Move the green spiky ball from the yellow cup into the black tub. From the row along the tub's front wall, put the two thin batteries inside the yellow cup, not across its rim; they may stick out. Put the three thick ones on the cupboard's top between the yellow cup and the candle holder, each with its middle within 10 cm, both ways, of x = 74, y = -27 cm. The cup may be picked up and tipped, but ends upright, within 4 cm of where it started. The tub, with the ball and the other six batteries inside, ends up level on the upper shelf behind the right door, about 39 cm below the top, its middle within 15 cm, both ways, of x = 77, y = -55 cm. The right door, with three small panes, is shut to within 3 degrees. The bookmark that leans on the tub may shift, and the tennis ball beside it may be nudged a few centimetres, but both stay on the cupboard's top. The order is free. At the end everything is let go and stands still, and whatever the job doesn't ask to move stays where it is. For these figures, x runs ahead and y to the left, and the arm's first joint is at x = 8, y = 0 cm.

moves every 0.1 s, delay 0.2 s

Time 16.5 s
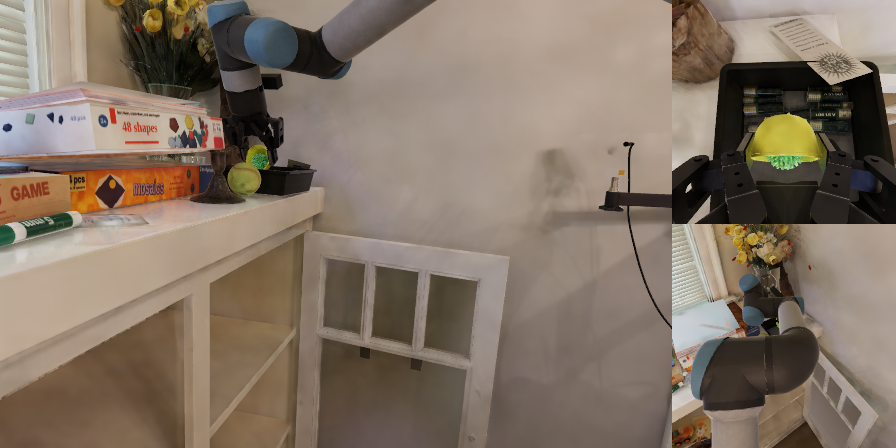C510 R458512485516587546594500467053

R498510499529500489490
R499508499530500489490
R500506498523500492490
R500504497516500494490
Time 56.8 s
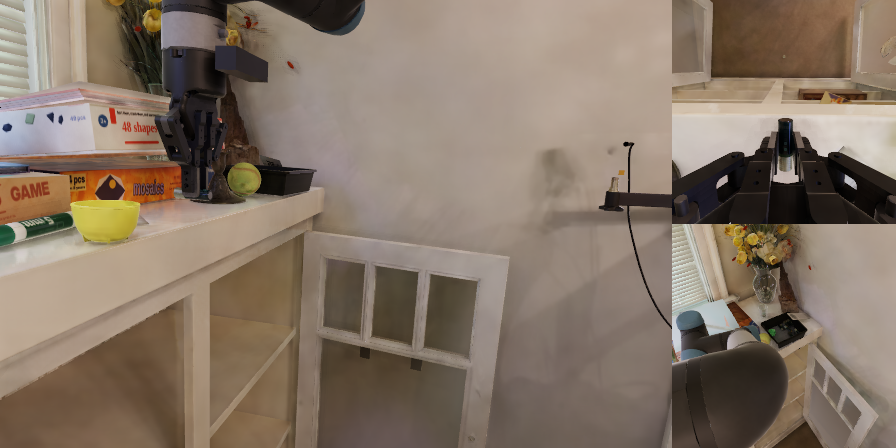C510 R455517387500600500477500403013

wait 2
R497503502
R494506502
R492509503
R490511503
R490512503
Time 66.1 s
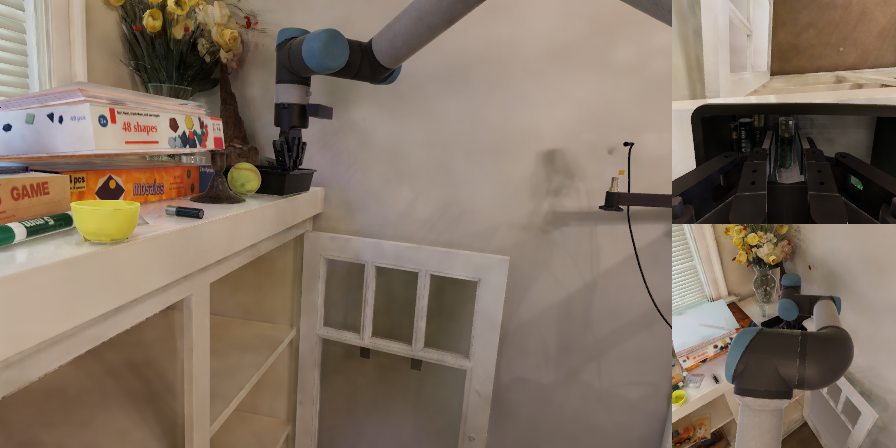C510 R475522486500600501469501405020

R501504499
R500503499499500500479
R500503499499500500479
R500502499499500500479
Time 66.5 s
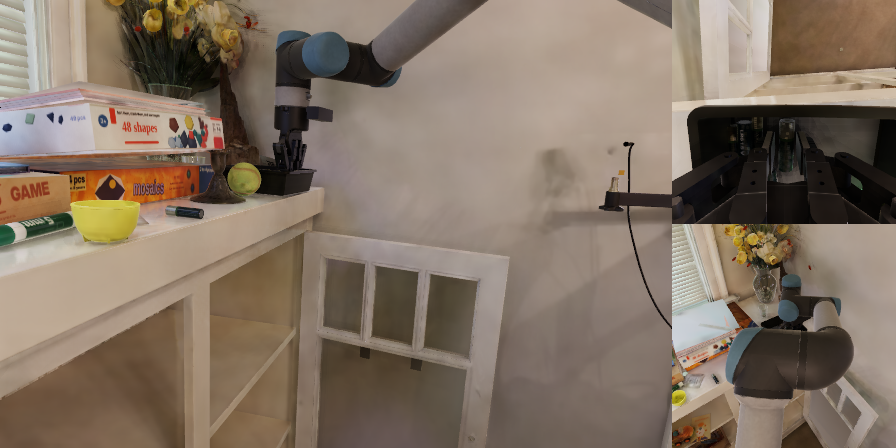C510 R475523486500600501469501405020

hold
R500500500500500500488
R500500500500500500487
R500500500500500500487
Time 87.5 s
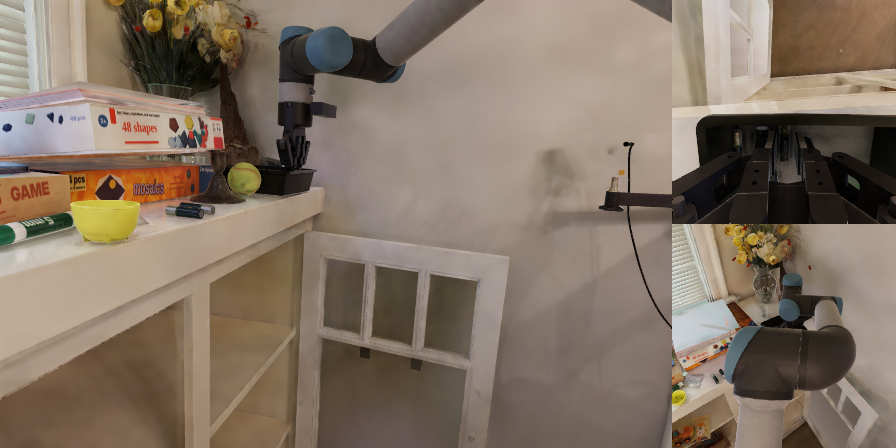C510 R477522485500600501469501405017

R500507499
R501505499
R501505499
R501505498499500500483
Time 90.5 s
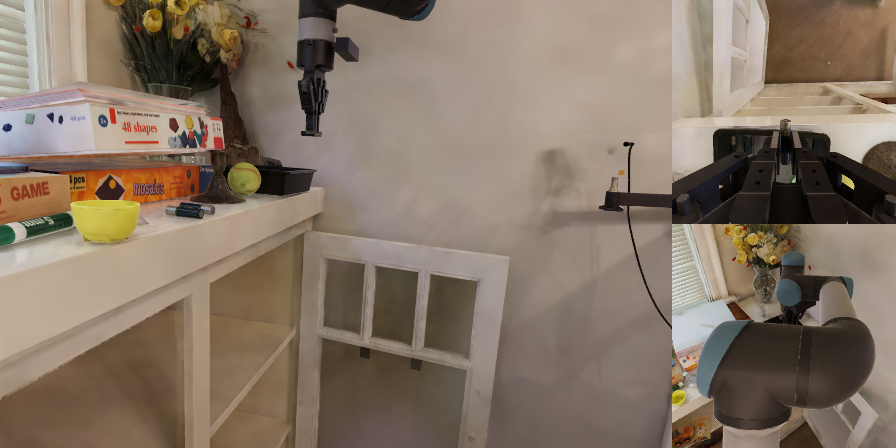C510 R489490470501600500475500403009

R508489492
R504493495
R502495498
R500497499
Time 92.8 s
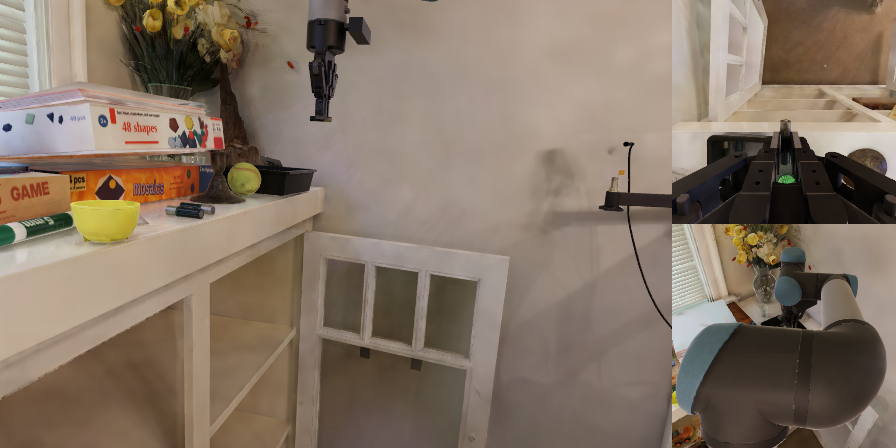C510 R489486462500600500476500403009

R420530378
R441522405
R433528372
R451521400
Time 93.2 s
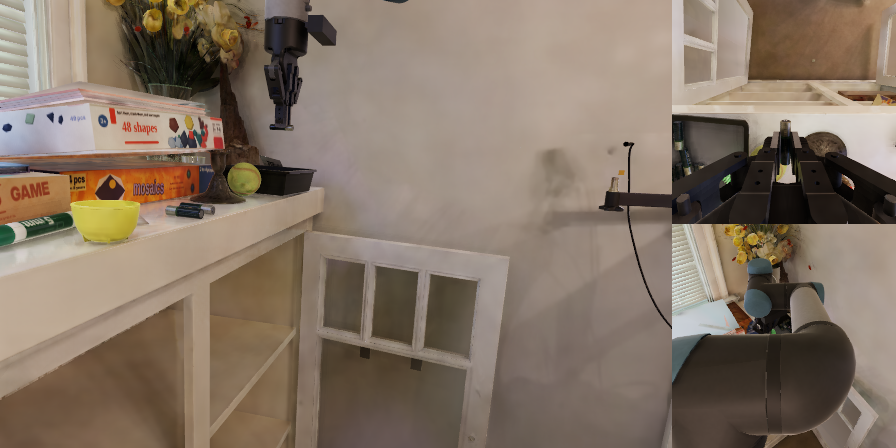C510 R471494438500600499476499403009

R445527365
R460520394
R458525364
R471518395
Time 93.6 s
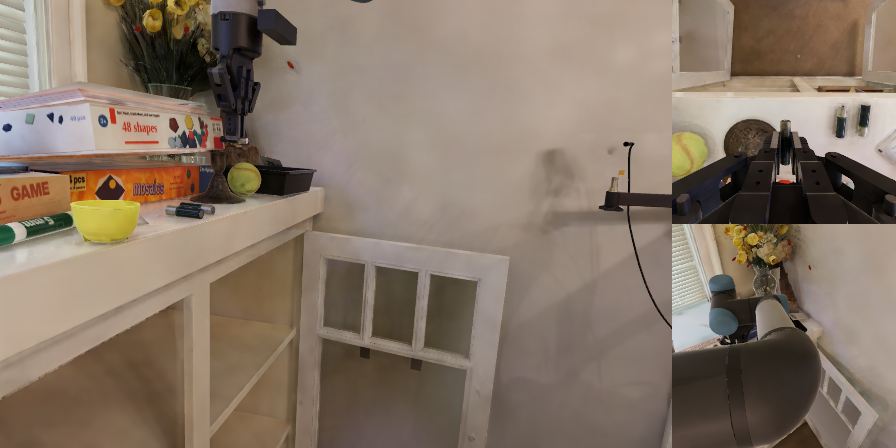C510 R457500410500600499476499403009

R473522372
R483516402
R486518388
R491518390
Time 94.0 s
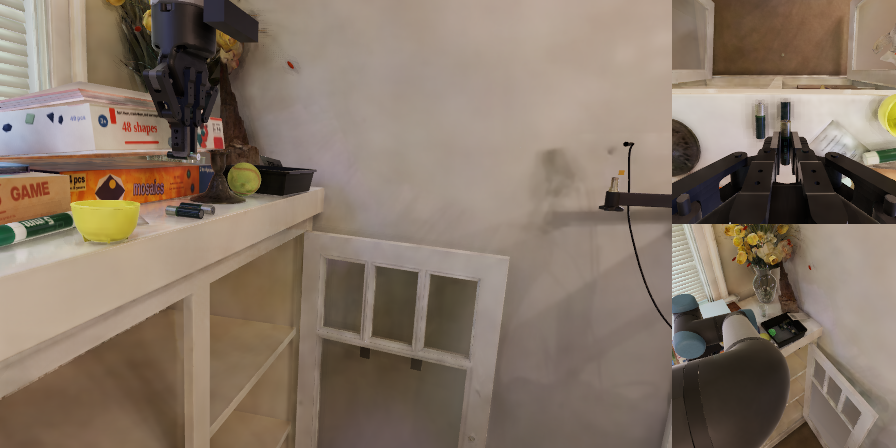C510 R449507379500600499476500403009

R495515404
R498510430
R500505457
R501501477
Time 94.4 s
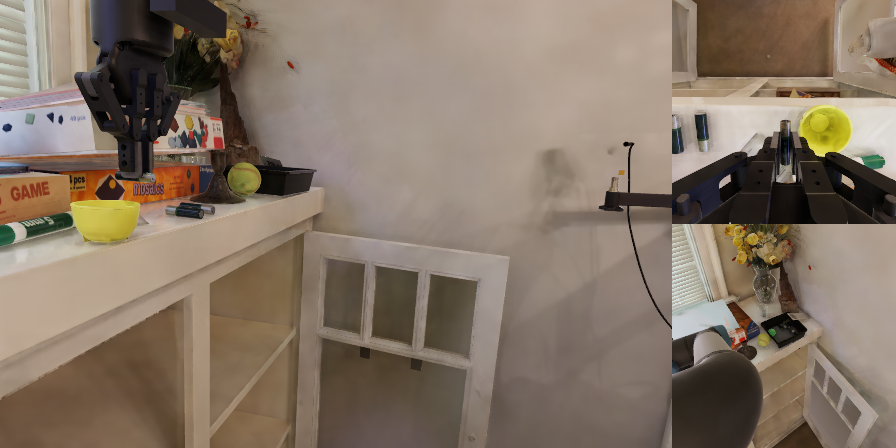C510 R447511356500600500476500403009

R501498489
R501497496
R501497501
R500498504
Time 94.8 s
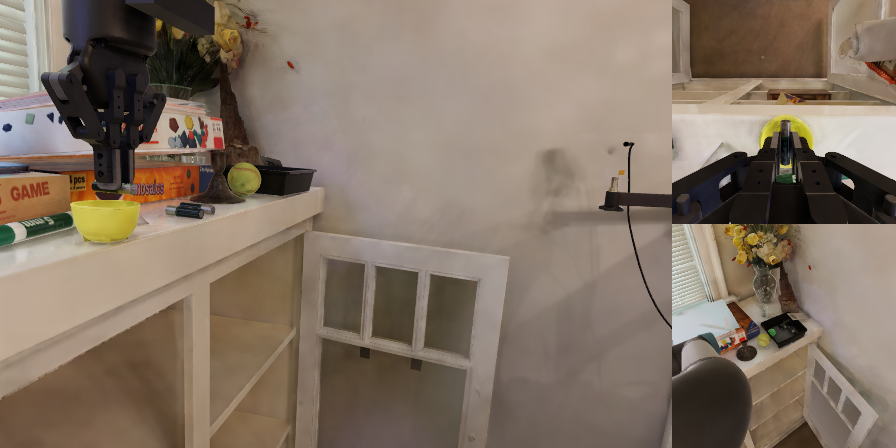C510 R448511351500600500476500403009

R500499505
R500499505
R500500504
R500500503
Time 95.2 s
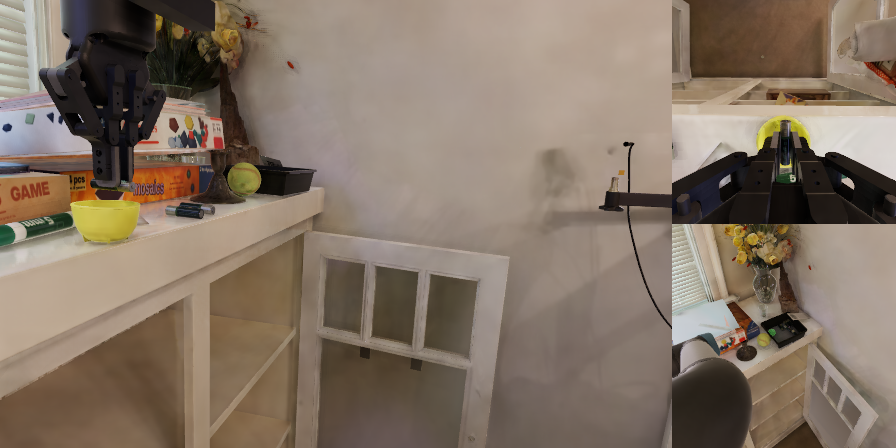C510 R448511351500600500476500403009

hold
hold
hold
hold
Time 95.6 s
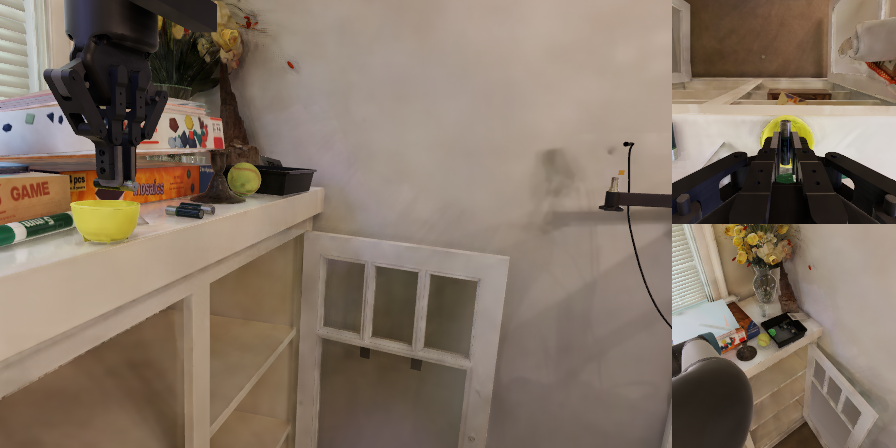C510 R448511352500600500476500403009

hold
R497505499
R494509499
R493514499
R493517499
R494519499
R496520499
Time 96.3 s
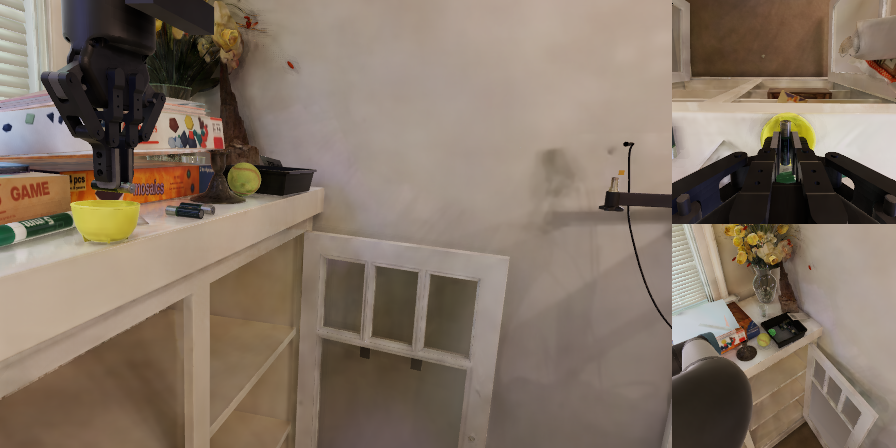C510 R446513352500600500476500403009

R498520498
R499520498
R500516498
R501513498
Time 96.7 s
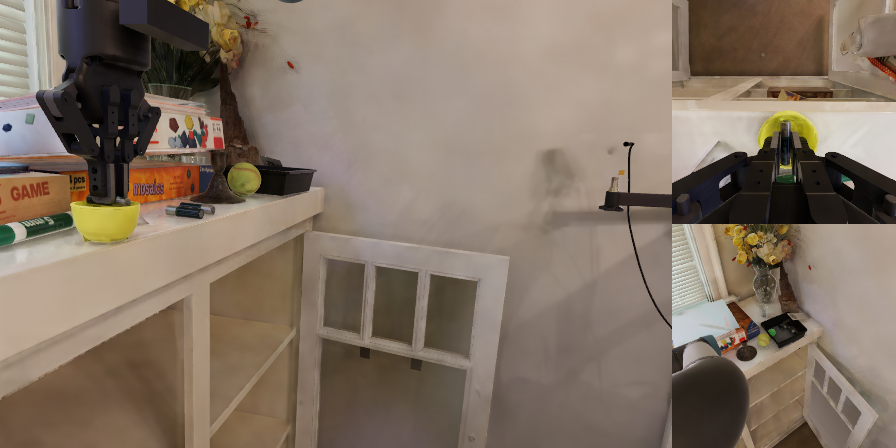C510 R445516352499600500476500403009

R501510497
R502508497
R502506497500500499514
R501504498500500499506
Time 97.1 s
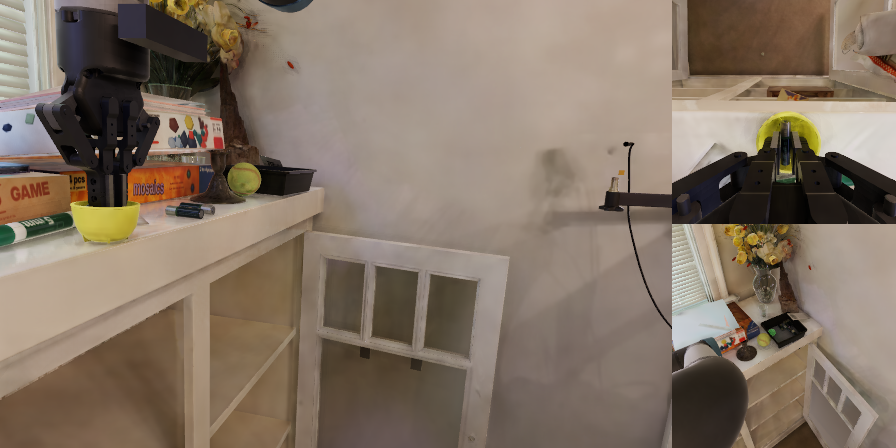C510 R445518352499600500476500403009

R501502499500500499506
R500500500500500499506
hold
hold
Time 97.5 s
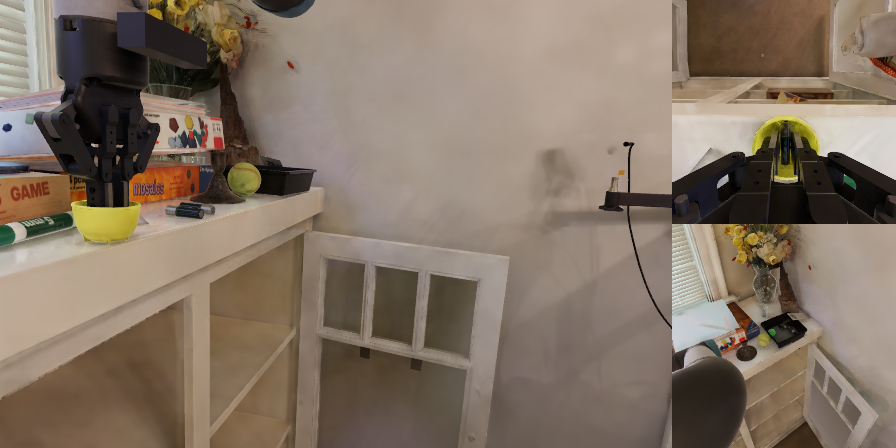C510 R446520352500600500476500403016

R499498501
R499497501
R499498501
R499498500
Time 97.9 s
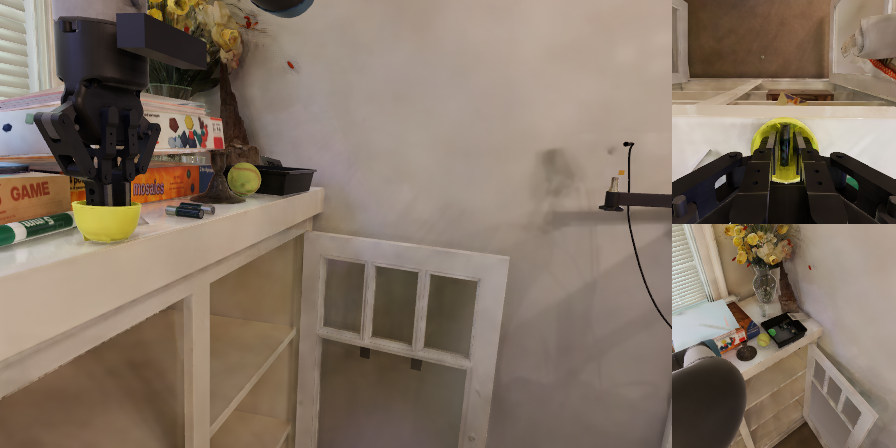C510 R446520352501600500476500403015

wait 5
R500490500
R500481500
R501471501
R502465501
R517458506
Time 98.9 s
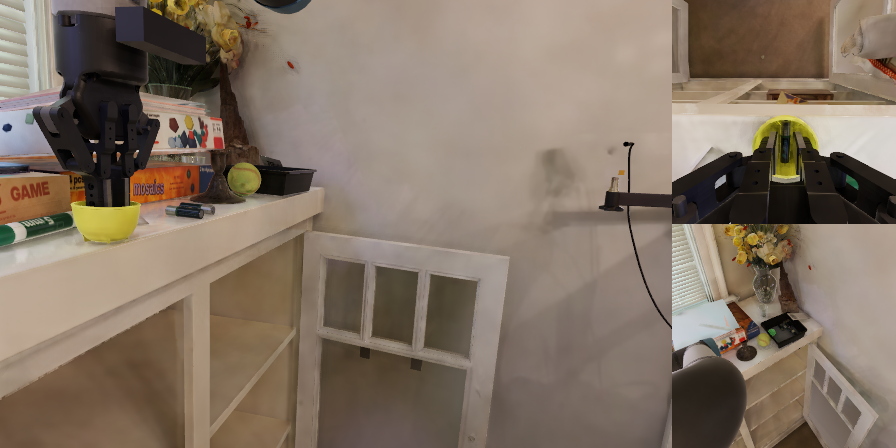C510 R446516352501600500476500403015

R532454511
R546451516
R556450519
R561449520
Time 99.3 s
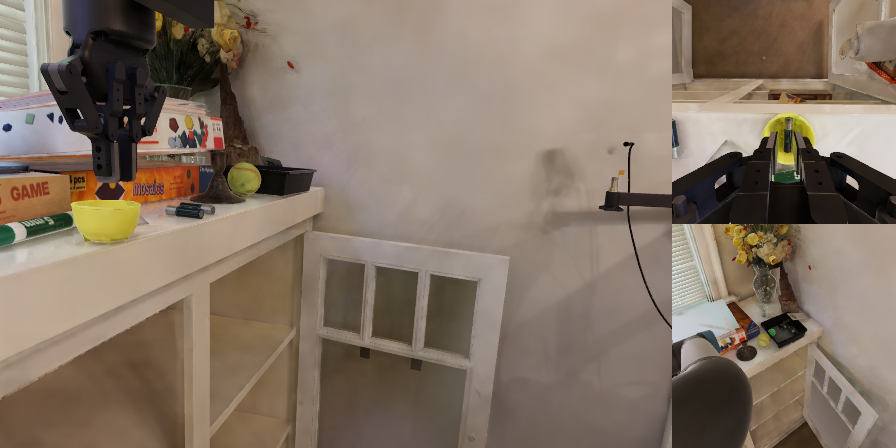C510 R451506354501600500476500403015

R564449521
R565449521500500500505
R565449521500500500505
R550462516500500500505
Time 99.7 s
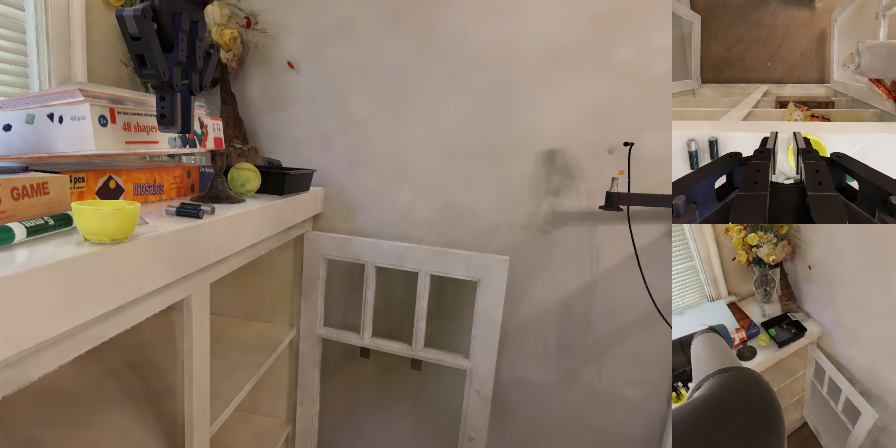C510 R464495358500600500476500403015

R535475511500500500505
R521486507
R512494504
R507498502
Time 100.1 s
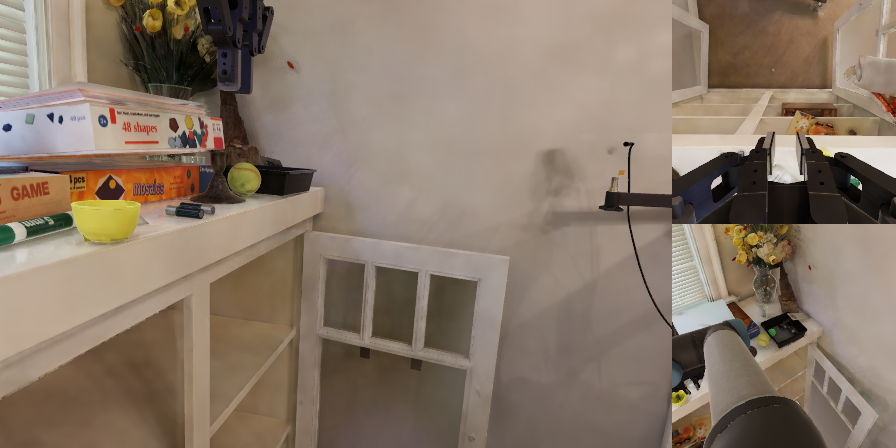C510 R475486362500600500476500403020

R505499501
R503500501
hold
hold
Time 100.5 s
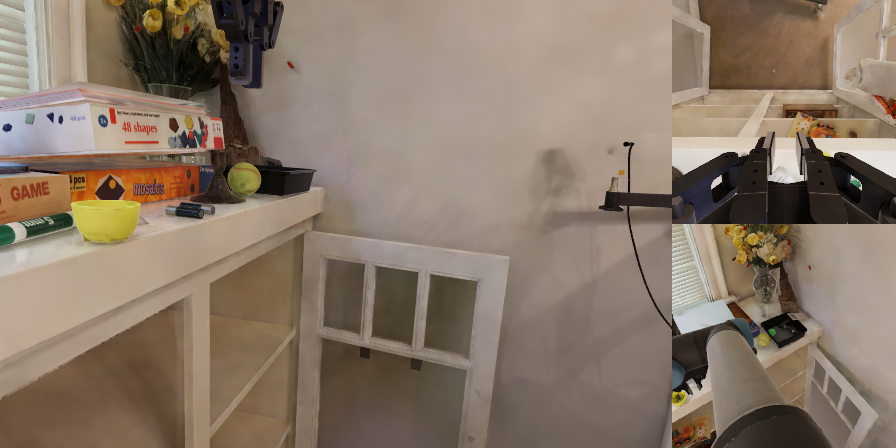C510 R476485362500600500476500403020

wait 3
R495501507
R486501529501501500500
R473503564502501500500
R461507605503502500500
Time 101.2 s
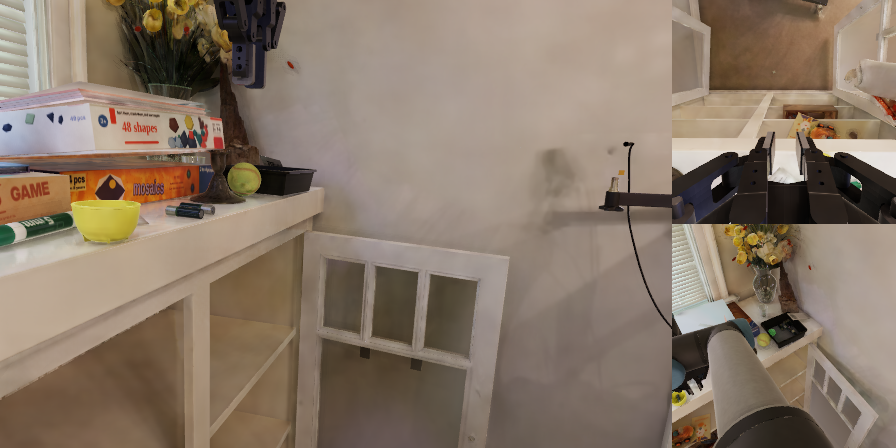C510 R476485363500600500476500403020

R466506595503502500500
R464512627504502500500
R475510599503502500500
R477517633504502500500
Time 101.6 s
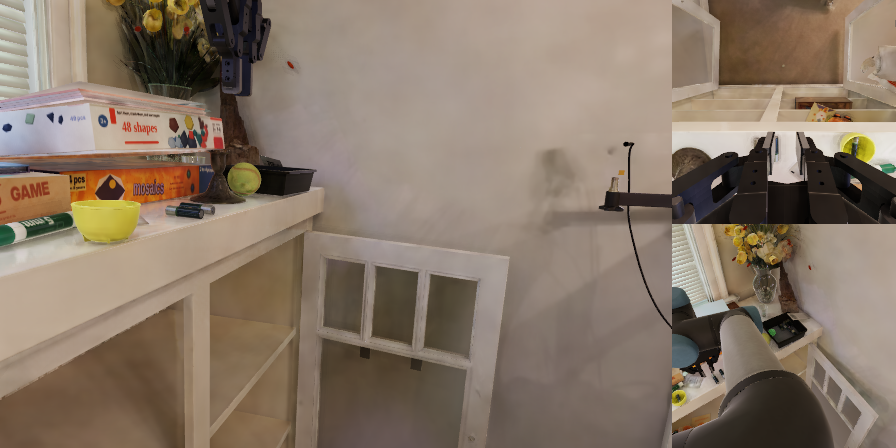C510 R467486388500600503475503403020

R484515604503502500500
R489523640504502499500
R494520609503502499500
R503529642504502498500
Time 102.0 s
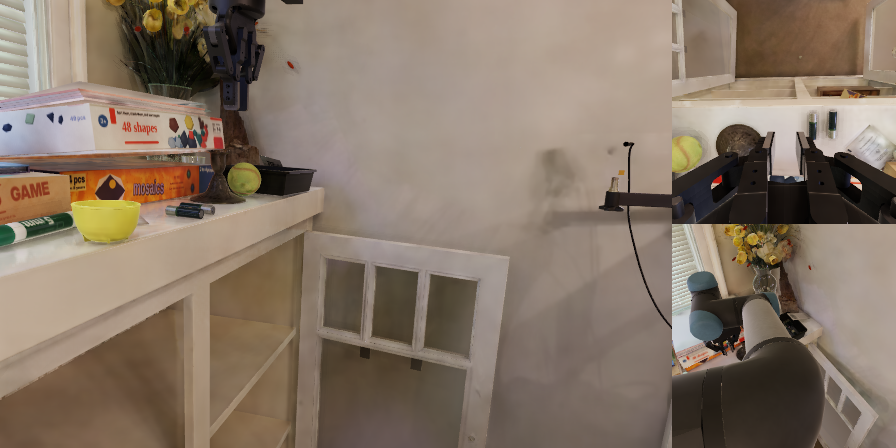C510 R463489412500600505473505404020

R505524610503502499500
R516533637504502498500
R515526604503502499500
R527534624504502498500
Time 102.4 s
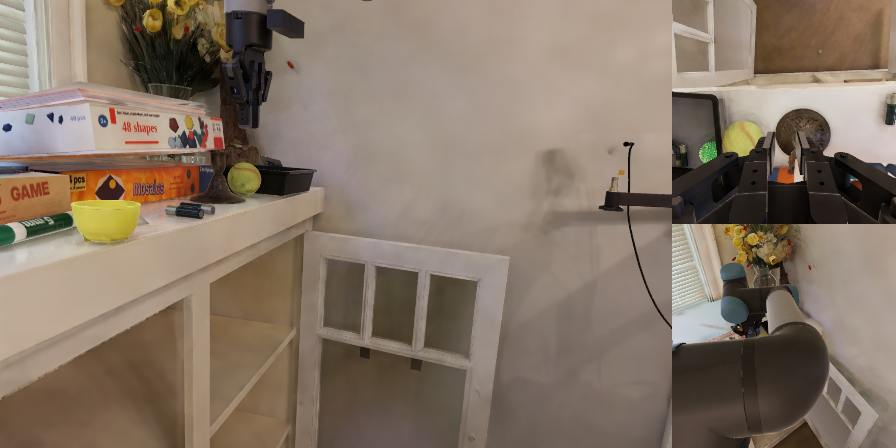C510 R463495446501600509472509405020

R536538629504502498500
R531532603503502498500
R534532597502502498500
R529526574
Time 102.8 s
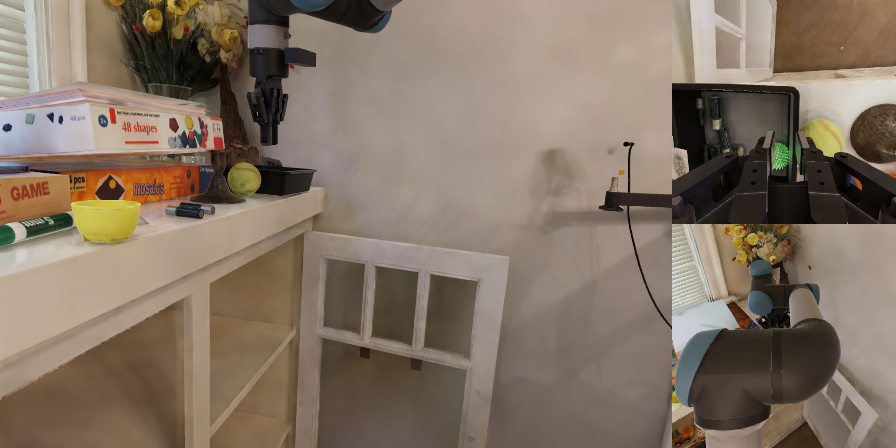C510 R469502471503599512470512405020

R521519552
R514513532
R508509518
R503506509
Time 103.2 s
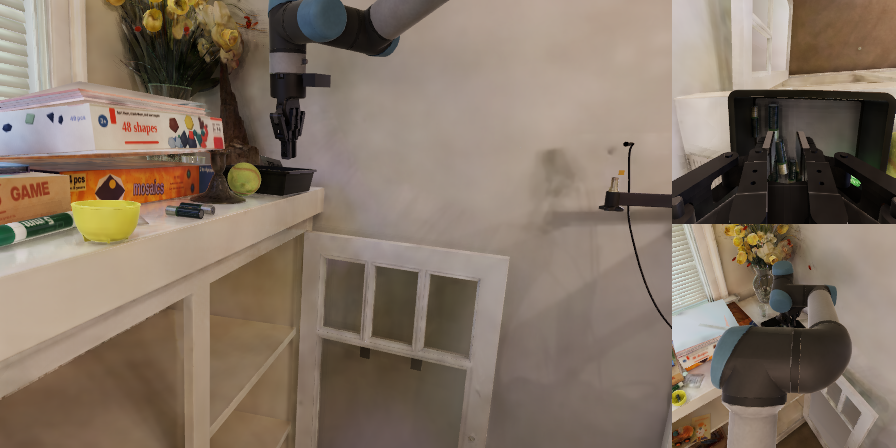C510 R475507488504599513469513406020

R501504504
R500504502
R500503501
R500502501
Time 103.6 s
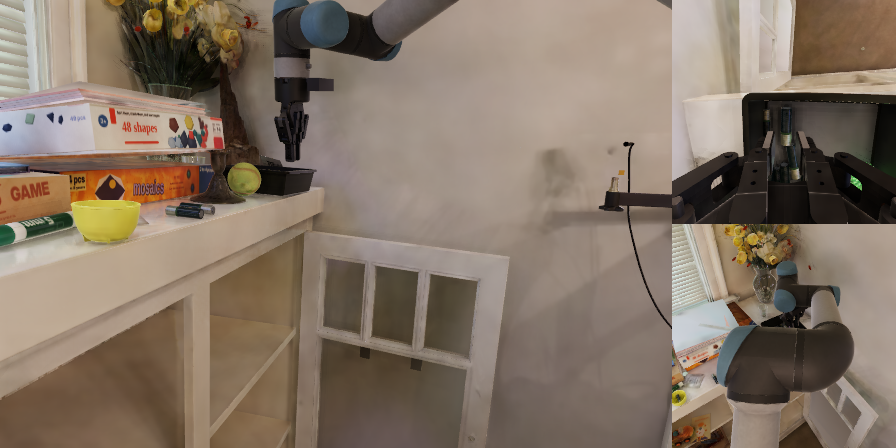C510 R476508490504599513469513406020

hold
hold
hold
hold
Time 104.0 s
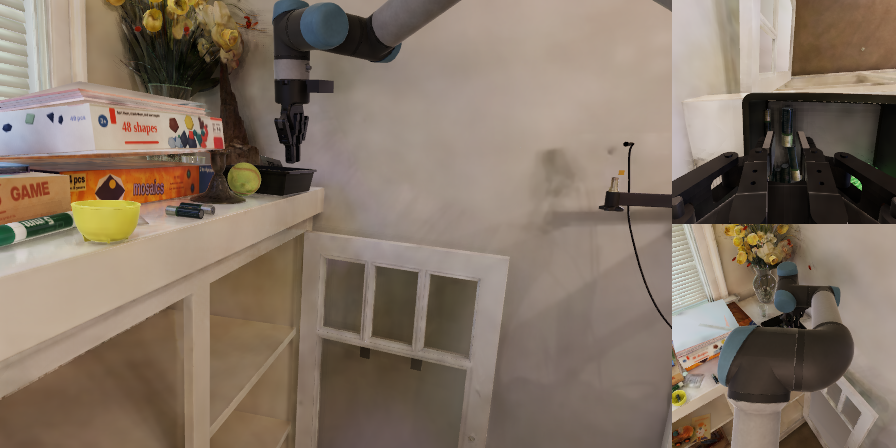C510 R476509490504599513469513406020

R500505500
R500510500
R500515500499500500500
R500519501
R500521501498500501500
R500522501
R500523501497500501500
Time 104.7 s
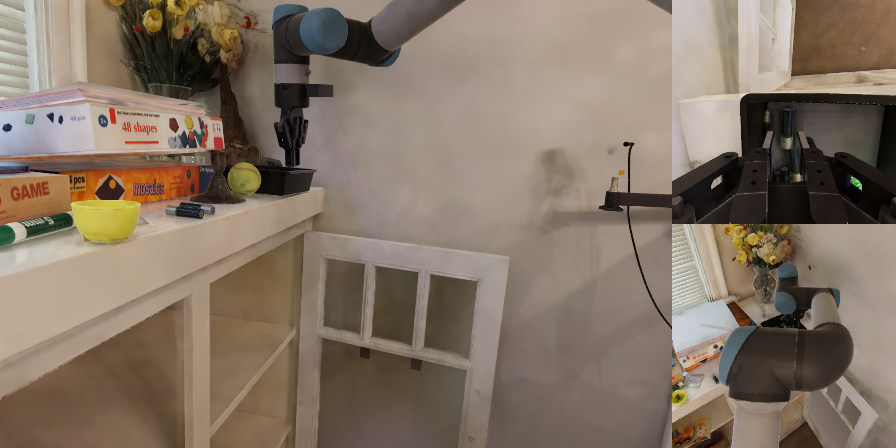C510 R476512490504599512469513406020

R500523501
R500523500
R500521500
R500519500
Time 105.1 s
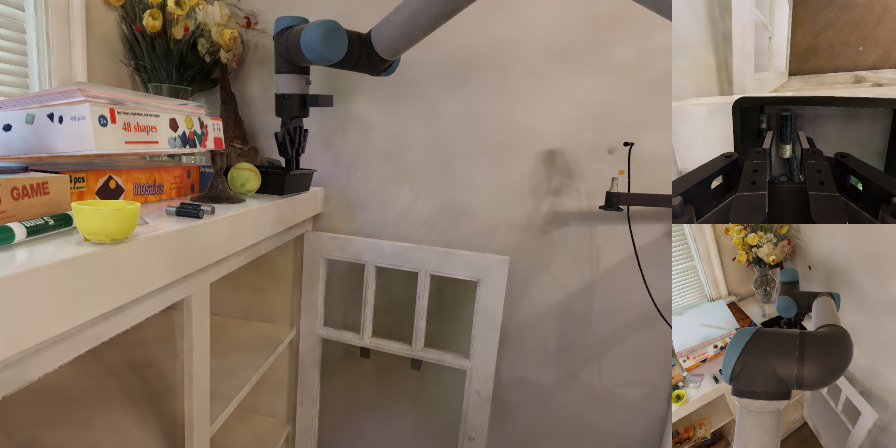C510 R476517491504599510469511405020

R500518500
R500516500
R500514499
R500511499
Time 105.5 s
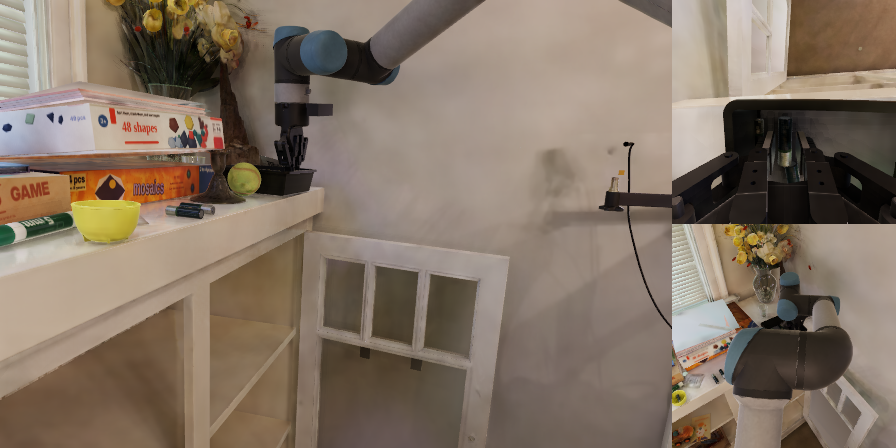C510 R476521491504599510469510405020

R500508499
R500505499
R500504499
R500503499499500500480
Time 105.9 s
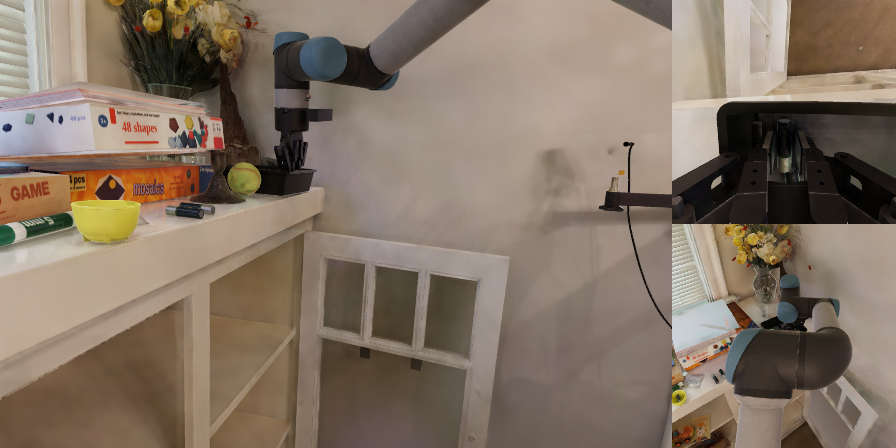C510 R476523491503599510469510405020

R500502499499500500480
R500502499499500500480
hold
R500499499500500500488
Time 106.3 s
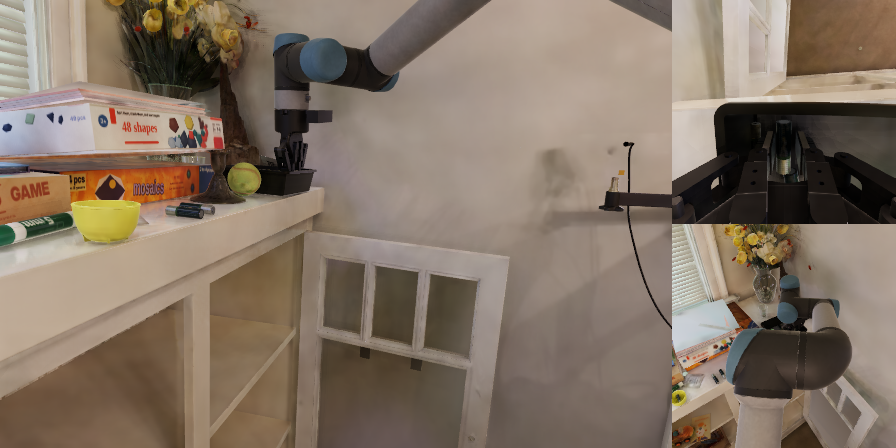C510 R476524491503600509469510405012

R500499499500500500487
R500499499500500500487
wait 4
R499487498
R497474498
R496463498
R494452499
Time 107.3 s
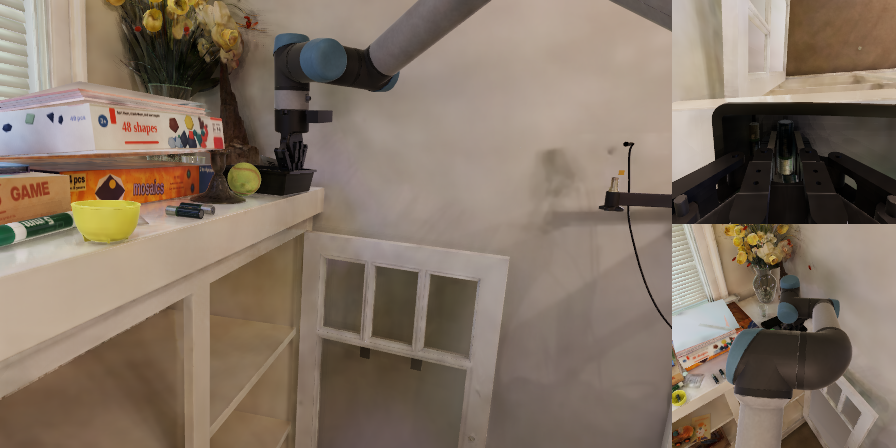C510 R476523491503600509469509405013

R493445498
R493442498
R506439485500499501490
R518436473498498502490
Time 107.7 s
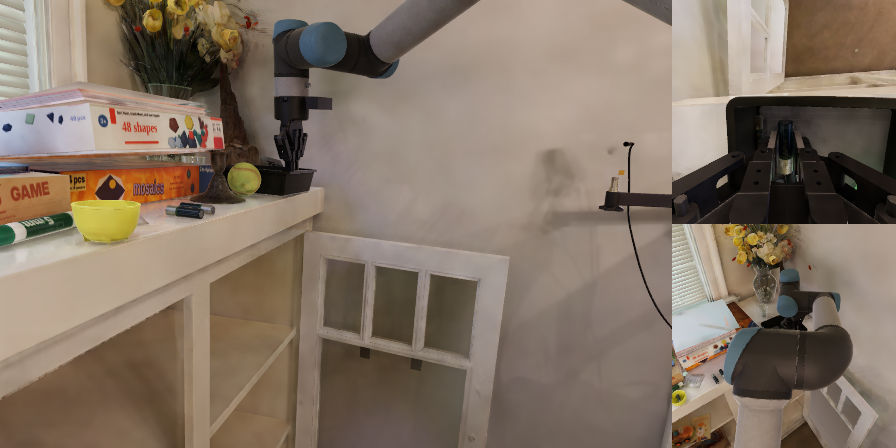C510 R475513490504600508469509405013

R531434462497497502490
R540434454496496502490
R534448462497497502490
R536449460497497502490
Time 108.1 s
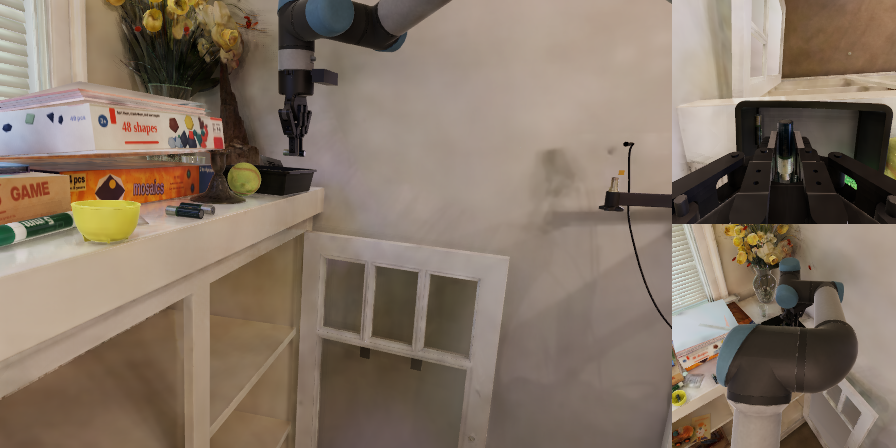C510 R481499483503600505471506404013

R539449457497496502490
R543445453496496502490
R547441449496496502490
R537452460497497501490
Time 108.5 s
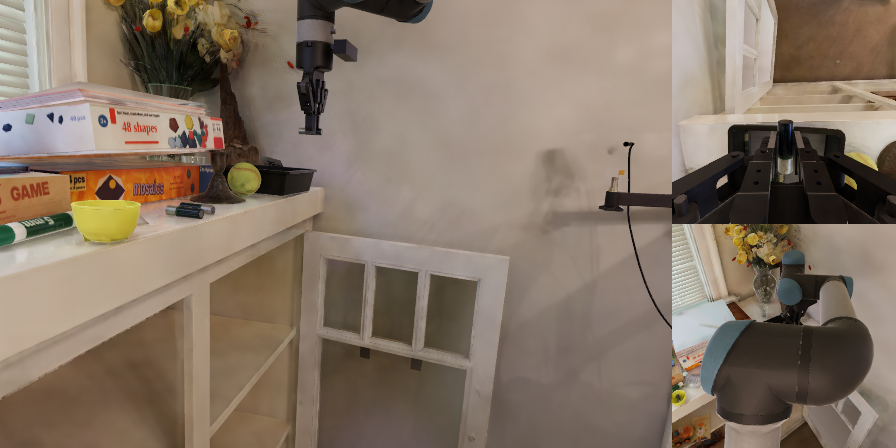C510 R489490474501600503473503404013

R526465472498498501490
R515477483
R508486491
R504490495
